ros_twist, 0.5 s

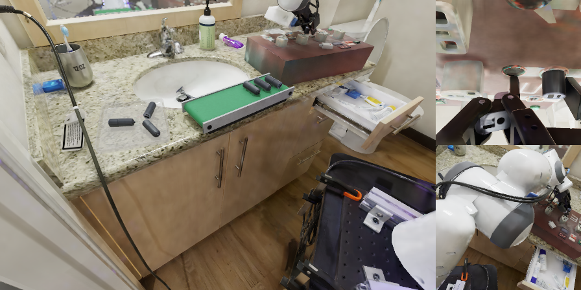R 676 401 110, 57 -42 -70, 58 81 -1, 45. Camera -309 314 354, 65 30 -70, 45 -89 4

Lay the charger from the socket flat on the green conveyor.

twist: {linear: {x: 0.000, y: 0.000, z: 0.001}, angular: {x: 0.00, y: 0.00, z: 0.00}}
gripper: {position: 0.044}
